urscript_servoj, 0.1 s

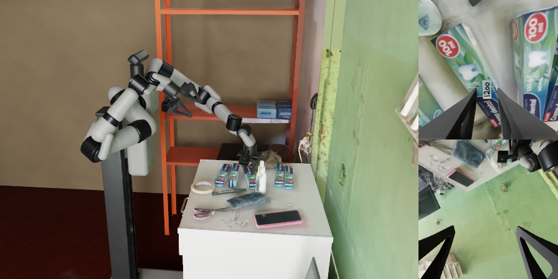R joints 43 72 127 -140 30 -39 -90, 278 -246 394, 78 1 -62, 28 88 37, 89. L joints -57 6 -66 -77 -24 45 -78, 494 -45 45, -1 -1 -100, -97 23 0, 30. Camera 511 -1747 819, -11 93 -34, 99 12 0
servoj([0.7524, 1.2612, 2.2101, -2.4432, 0.5173, -0.6890, -1.5677]) # right
rq_move(2) # right
servoj([-0.9874, 0.1062, -1.1562, -1.3442, -0.4105, 0.7829, -1.3605]) # left
rq_move(170) # left

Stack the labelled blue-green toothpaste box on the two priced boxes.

servoj([-0.9871, 0.1145, -1.1520, -1.3542, -0.4054, 0.7879, -1.3587]) # left
rq_move(95) # left
